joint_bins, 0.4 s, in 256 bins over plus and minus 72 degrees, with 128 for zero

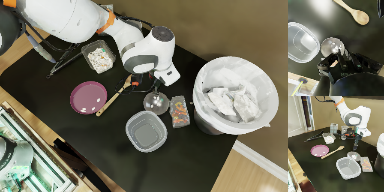R joints -2 40 -20 -106 19 142 25, 594 -233 102, -1 -1 -100, 85 52 -1, 26. Camera 240 -453 852, 35 29 -89, 64 -77 0

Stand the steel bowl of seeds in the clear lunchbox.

126 128 130 128 126 128 130 76
